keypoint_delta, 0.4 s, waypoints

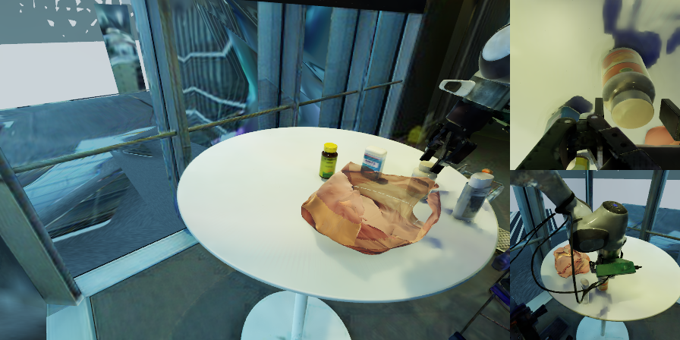R 455 308 574, -31 95 6, -16 1 -99, 58. Camera 404, -1 48 88, 100 2 0

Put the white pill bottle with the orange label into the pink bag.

R497505506490500445507499550
